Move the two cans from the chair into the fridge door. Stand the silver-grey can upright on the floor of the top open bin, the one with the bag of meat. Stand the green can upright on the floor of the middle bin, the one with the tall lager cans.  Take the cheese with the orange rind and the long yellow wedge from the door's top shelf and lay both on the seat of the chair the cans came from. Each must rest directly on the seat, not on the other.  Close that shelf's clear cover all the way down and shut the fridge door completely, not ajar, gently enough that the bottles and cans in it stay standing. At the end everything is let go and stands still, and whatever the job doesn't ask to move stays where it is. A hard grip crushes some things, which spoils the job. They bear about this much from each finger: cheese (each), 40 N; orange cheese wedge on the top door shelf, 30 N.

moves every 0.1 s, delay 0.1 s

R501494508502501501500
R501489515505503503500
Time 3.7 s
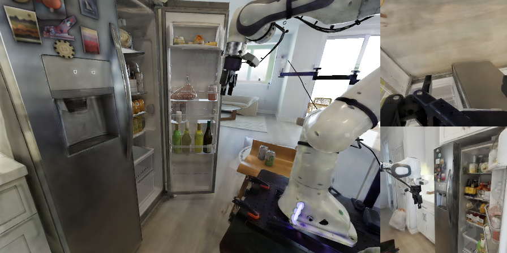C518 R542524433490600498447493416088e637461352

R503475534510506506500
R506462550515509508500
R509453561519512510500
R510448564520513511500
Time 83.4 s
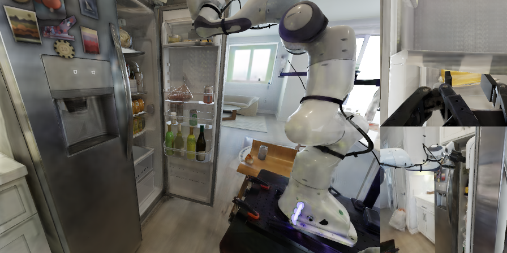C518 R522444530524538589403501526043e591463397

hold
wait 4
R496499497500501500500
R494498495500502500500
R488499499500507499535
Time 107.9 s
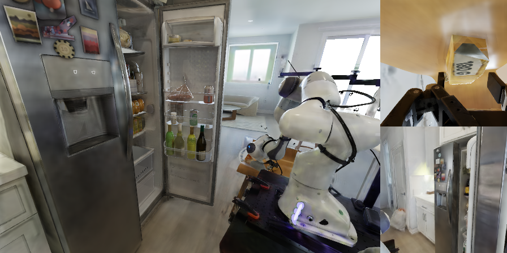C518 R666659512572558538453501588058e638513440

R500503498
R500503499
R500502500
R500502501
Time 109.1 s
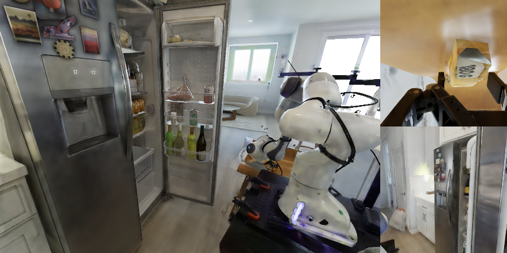C518 R666659511572559537453502588058e639514440

hold
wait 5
R496493498
R491486496
R484474492
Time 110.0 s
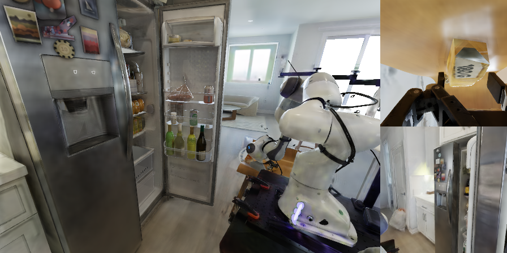C518 R665659512572559538453501588058e639513439

R480463487e502466487
R482445483e501452479
R485433481
R492432493496499502530
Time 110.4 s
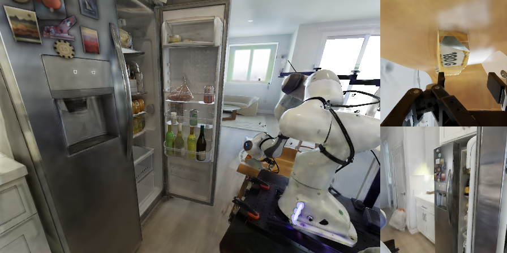C518 R659652512571559539452499588058e639509437

R495435506493495505530
R496451520491492508526
R497466528490490510517
R498479532490490511508
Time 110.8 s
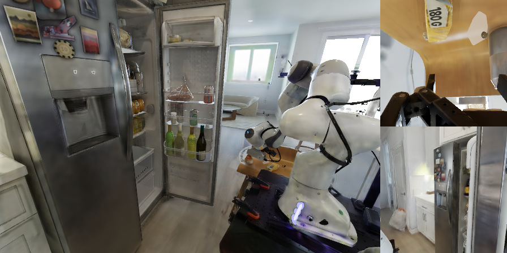C518 R657635519565564541446501584088e641497431

R496487537490490512500
R495490539490490511500
R494492537491491511500
R493497530493493509500
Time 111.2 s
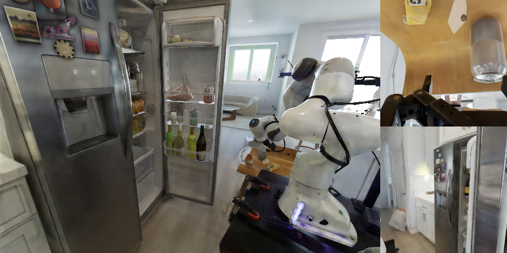C518 R657630530555573541438502578088e643496429

R493501525494494508500
R493503521495494508500
R493503518495495507500
R494502516496496507500
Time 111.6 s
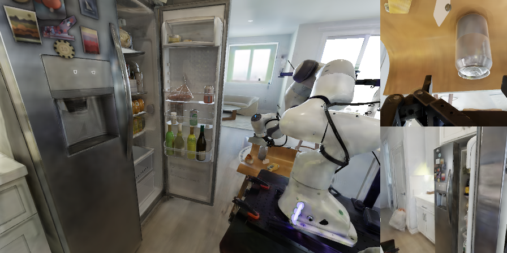C518 R656629537548577541433503574088e645498429

R494501514496497506500
R494501512497497506500
R494501511497497505500
R494501510497497505500
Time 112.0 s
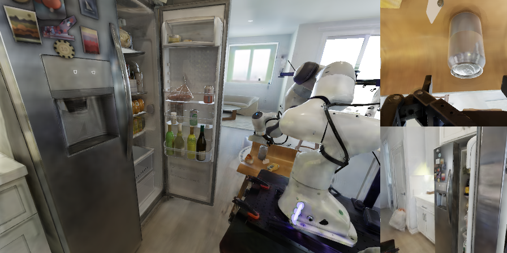C518 R656629541545580540431502572088e646500430

R494501510497497505500
R494501508498498505500
R494501505499499504500
R494501503499499504500
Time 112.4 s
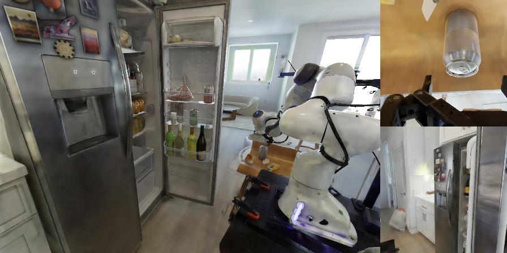C518 R656629543543581540430502571088e647501430

R494501501499499503500
R494501501499499503500
R495501501499499503500
R496500501
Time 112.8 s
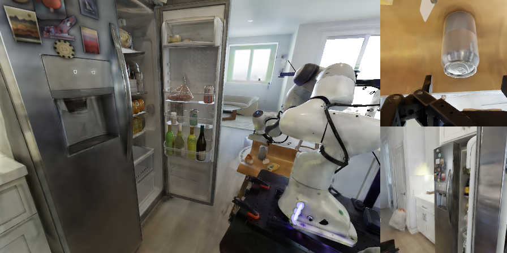C518 R655629543542582540429502571088e647501430

R498500500
hold
hold
hold
